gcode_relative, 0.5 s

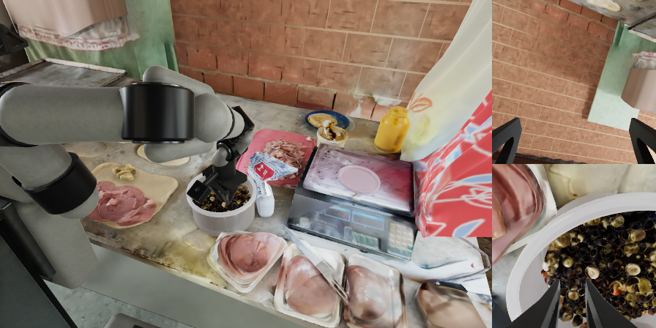R 253 -341 109, 1 1 -100, 35 94 1, 20. L 273 257 444, 94 5 -35, -16 94 -29, 89. Camera -285 -588 681, 75 26 -61, 33 -94 0

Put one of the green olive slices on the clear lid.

T1 G91 G1 X-0.2 Y-0.1 Z-8.1 A-0.2 B0.1 C-0.1 S21.9
